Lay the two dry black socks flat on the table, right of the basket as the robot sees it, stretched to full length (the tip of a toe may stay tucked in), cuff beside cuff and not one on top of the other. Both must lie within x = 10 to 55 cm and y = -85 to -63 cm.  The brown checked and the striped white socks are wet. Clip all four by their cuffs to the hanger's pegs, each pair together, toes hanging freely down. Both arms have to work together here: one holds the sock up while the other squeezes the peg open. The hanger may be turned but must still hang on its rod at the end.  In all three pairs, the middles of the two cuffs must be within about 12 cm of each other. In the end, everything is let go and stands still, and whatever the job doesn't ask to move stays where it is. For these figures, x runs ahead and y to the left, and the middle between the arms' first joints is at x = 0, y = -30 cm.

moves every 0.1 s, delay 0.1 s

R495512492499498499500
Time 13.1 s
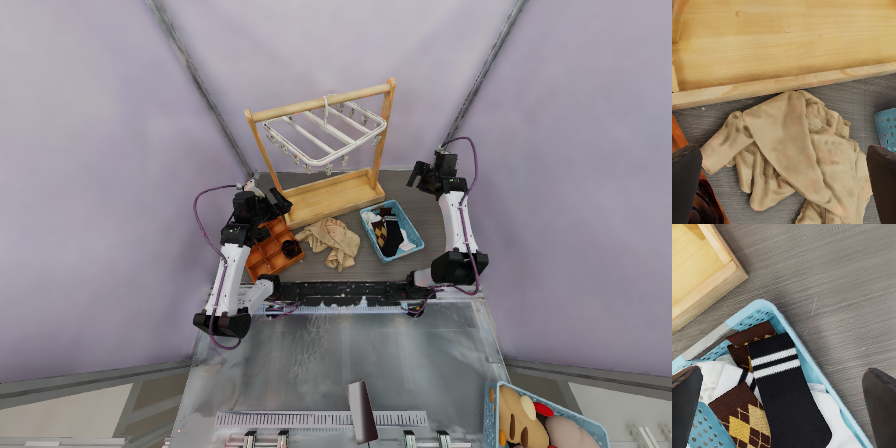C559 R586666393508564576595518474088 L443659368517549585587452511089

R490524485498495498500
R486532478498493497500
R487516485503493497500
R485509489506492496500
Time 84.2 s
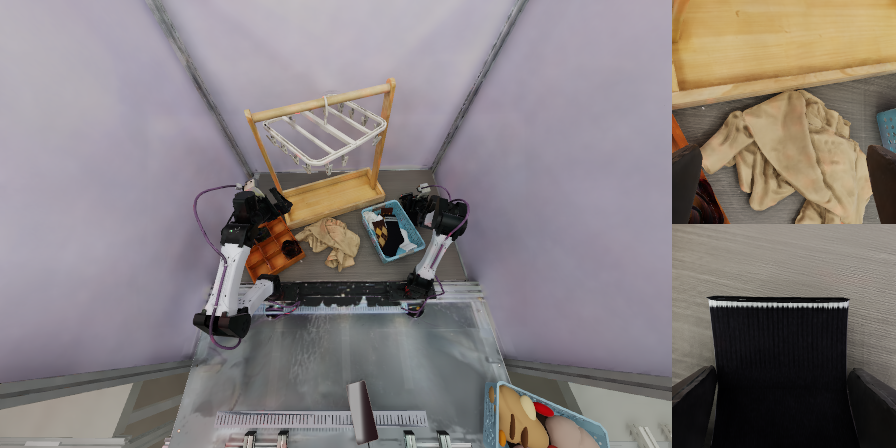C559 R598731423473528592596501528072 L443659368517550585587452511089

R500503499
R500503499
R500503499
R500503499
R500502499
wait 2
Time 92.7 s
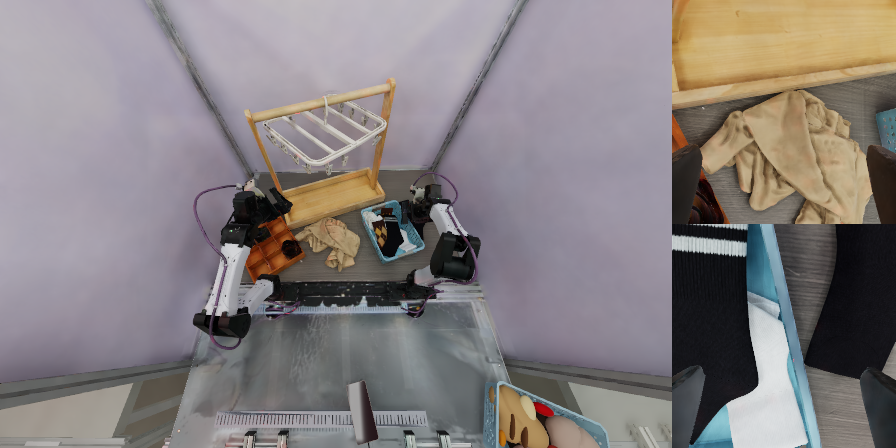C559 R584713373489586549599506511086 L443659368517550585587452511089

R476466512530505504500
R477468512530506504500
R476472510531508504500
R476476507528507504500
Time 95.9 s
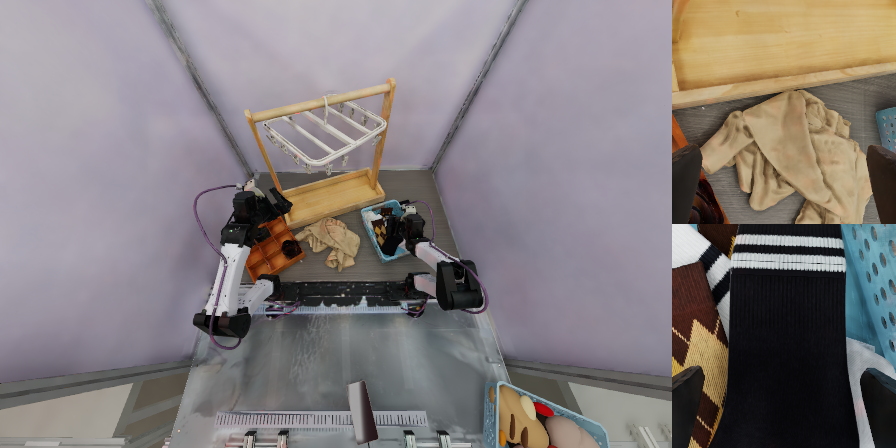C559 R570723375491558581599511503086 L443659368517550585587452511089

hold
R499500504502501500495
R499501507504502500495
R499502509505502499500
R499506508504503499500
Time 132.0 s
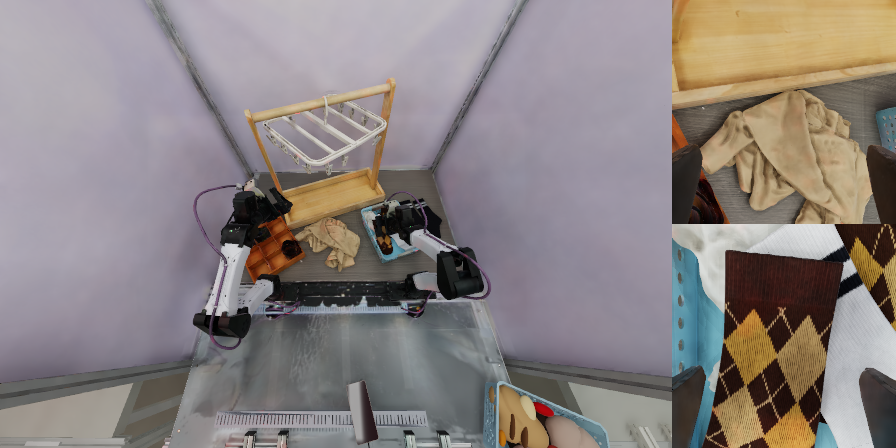C559 R555723374472569567594506534085 L443659368517550585587452511089

R493507508506495498500
R496505507505497499500
R497502506504498499500
R498499506503498499500
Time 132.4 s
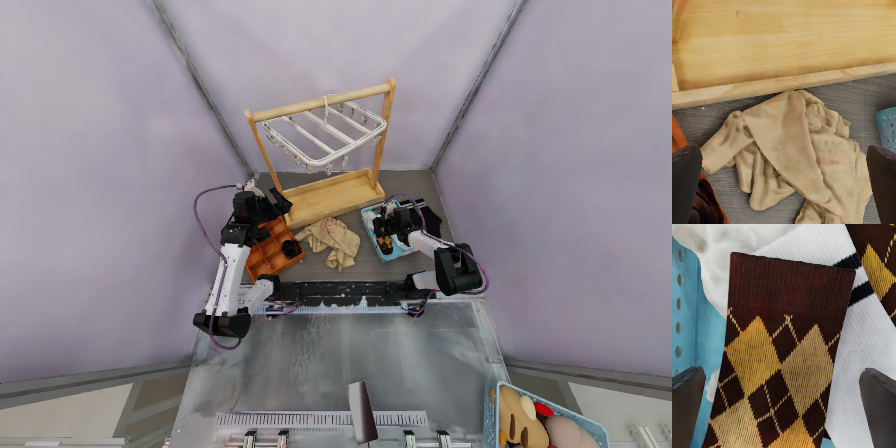C559 R554725375470567568593504537085 L443659368517550585587452511089

R498499505503498499500
R498500504
R499500504
R499501502
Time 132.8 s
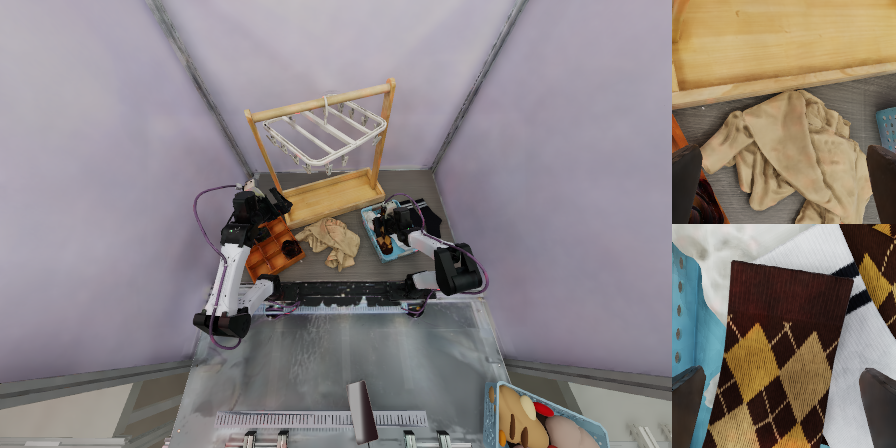C559 R554724376470566569593503537085 L443659368517550585587452511089

hold
hold
hold
hold
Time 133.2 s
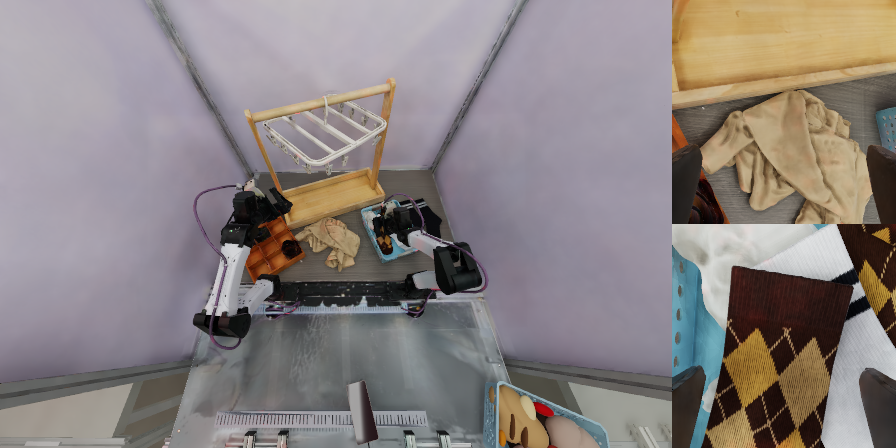C559 R554724377470565570592502538085 L443659368517550585587452511089

hold
R499504502499504501495
R499506505498508502495
R499507507498511503500
R501505508498512503500
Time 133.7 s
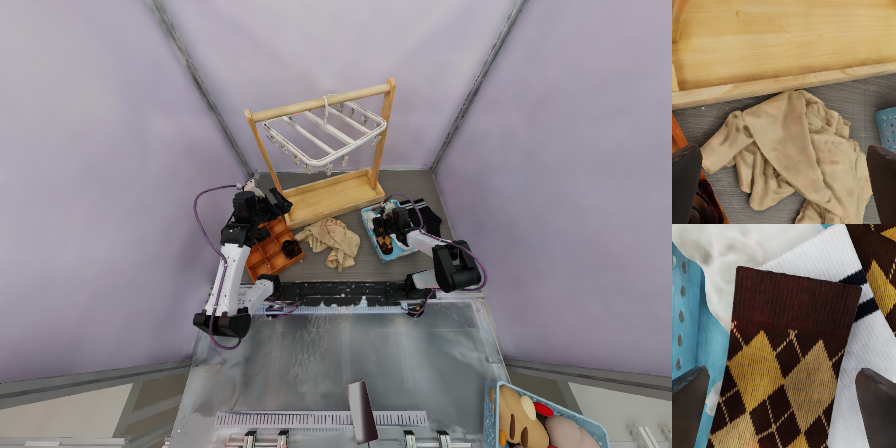C559 R553727377471567568593503537081 L443659368517550585587452511089

R501502510500510503500
R501501511501508502500
R500500511502506502500
R500500508501505502500
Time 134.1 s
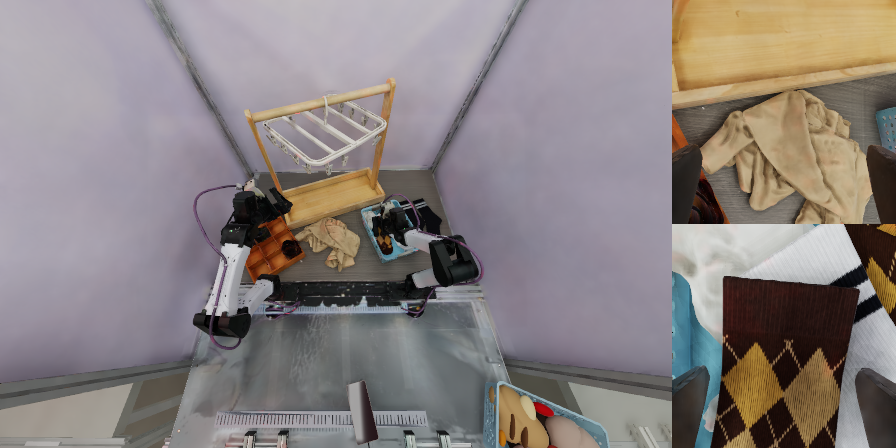C559 R553728378474566570595504531081 L443659368517550585587452511089

R500500505499504502500
R500500502498503502500
R501500501498503501500
R500500501498503501500
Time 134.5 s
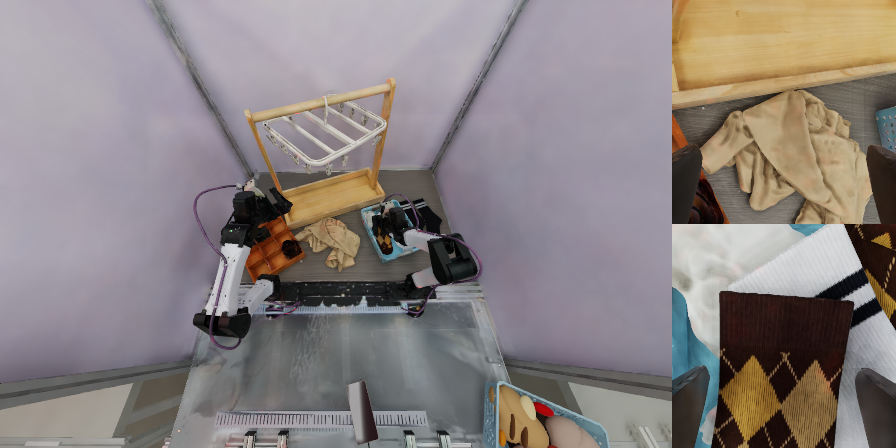C559 R553728380475565572595504530081 L443659368517550585587452511089

R500500501498503501494
R501500501498502501494
R500500500498501501489
R500500499498500501489
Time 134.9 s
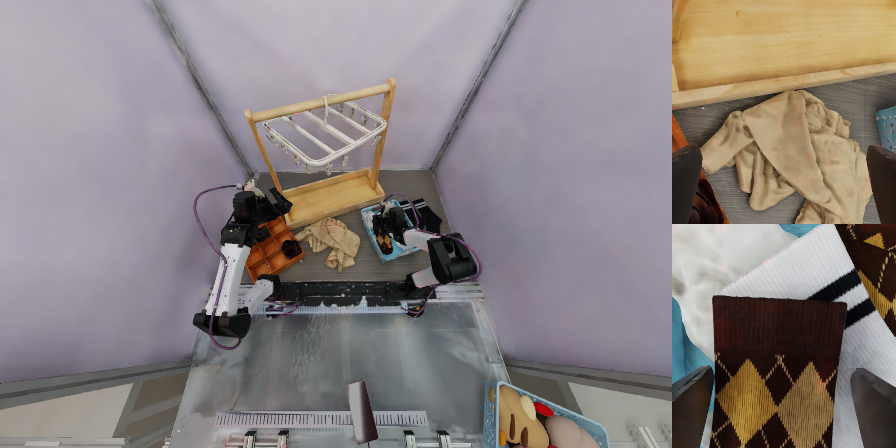C559 R553728380476565572596504528073 L443659368517550585587452511089

R500500499499500501489
R500501498499500500489
R500501498499500500494
R501501499499500500494
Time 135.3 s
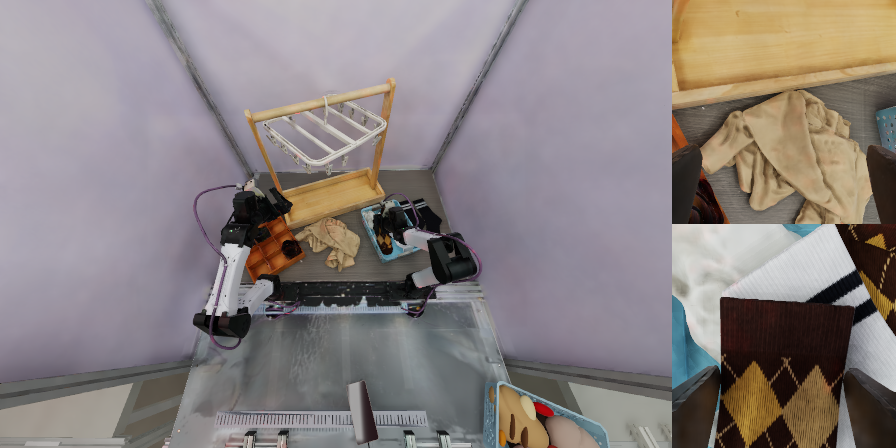C559 R553728380476565572596505527068 L443659368517550585587452511089

R500501499499500500494
R500501499499500500504
hold
hold
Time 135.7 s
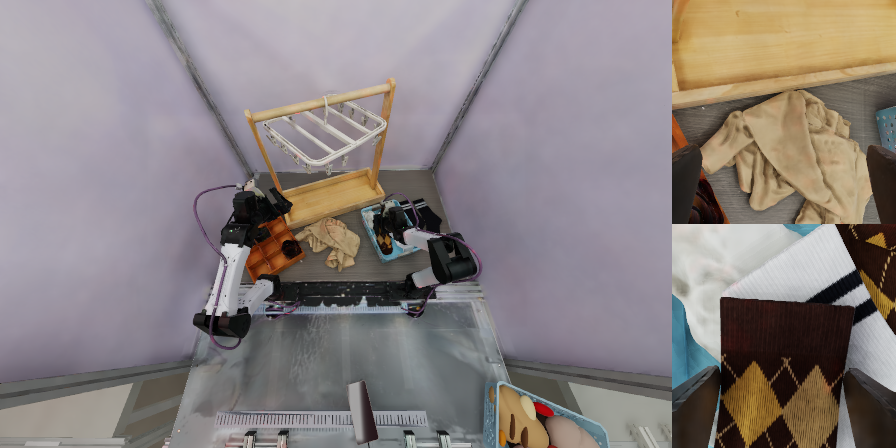C559 R553728380476566571596505527068 L443659368517550585587452511089

hold
R502486497502500498500
R504471495504500495500
R504469495505500495500
R504456500509500495500
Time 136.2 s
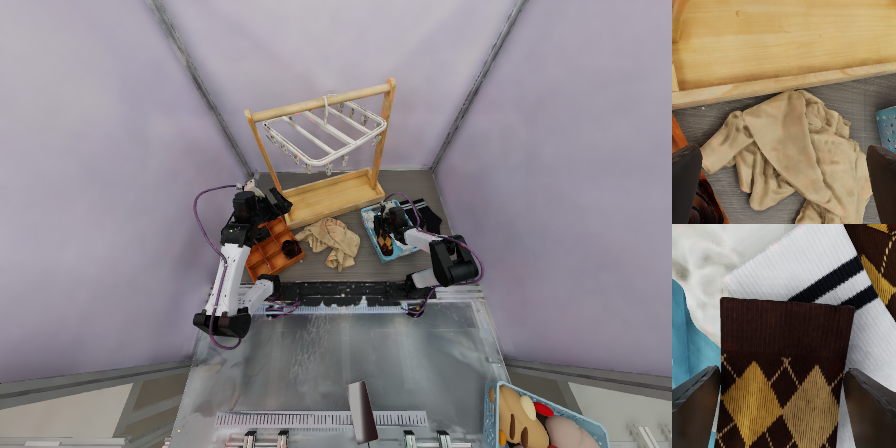C559 R553726378477568570596505527068 L443659368517550585587452511089

R505452502511500494500
R506460502510500494500 L501500500
R507455504513499495500 L503498499503501500500
R508453505515498496500 L505496499505502500500
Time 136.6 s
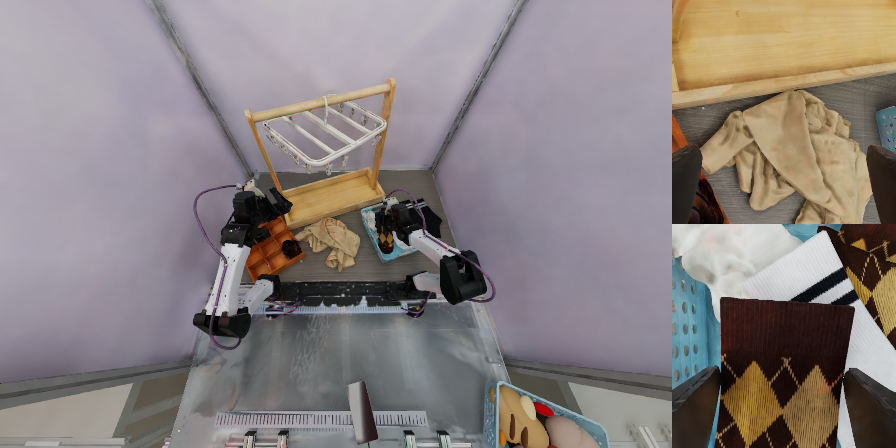C559 R554714377478563574596501528068 L443659368517549585587452511089

R508456506515497496500 L506495499505502500500
R508449510518496499500 L509493499508503500495
R508445512520495501500 L511492499510504500495
R508448512520495502500 L511492499511503500500
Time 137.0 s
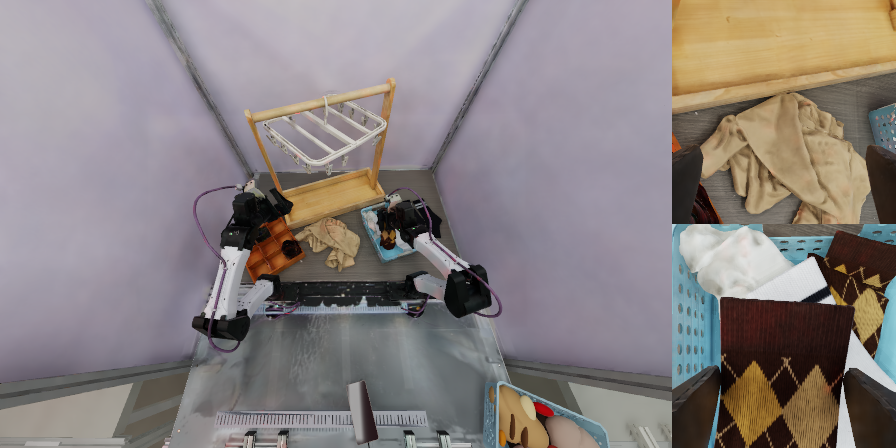C559 R556704377476555580595498530068 L445658366520545587587451505085

R505443512522494503500 L513487499515504500495
R503439512524492503500 L514483500518504499495
R502441513524492503500 L514484501517504499500
R500435514527491505500 L515481501520504499494
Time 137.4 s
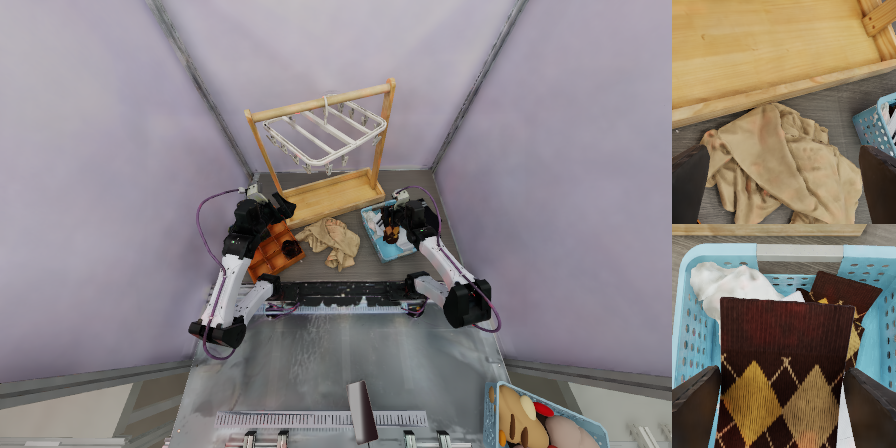C559 R558693378470544585594498534068 L450655364525533591587451494080

R496430514529490506500 L518477501523505500494
R495437513527492505500 L514480501520504500500
R491434511529491506500 L515477501521504500495
R488432509531490507500 L516474501524504500495
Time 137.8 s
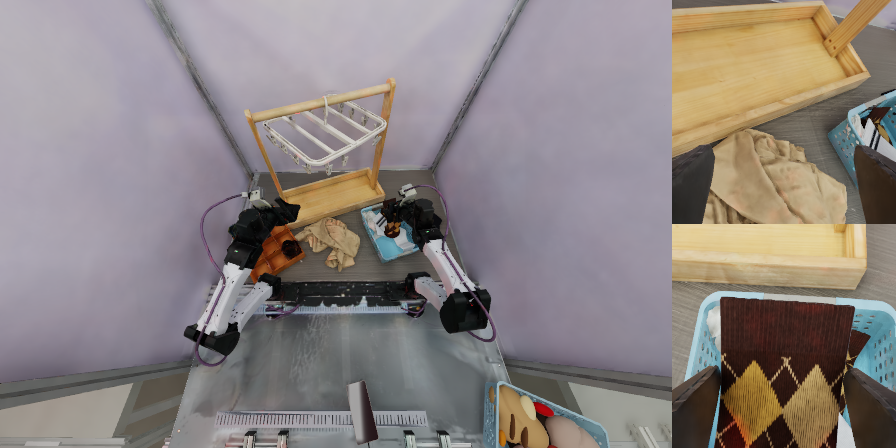C559 R557683380462529588592499540068 L455650362531515594585452479074

R484431506533490509500 L521474499527506500491
R481433503534490511500 L523471497529506499494
R476439500534489512500 L521466497531505498491
R474446497532489513500 L521463496532505498495
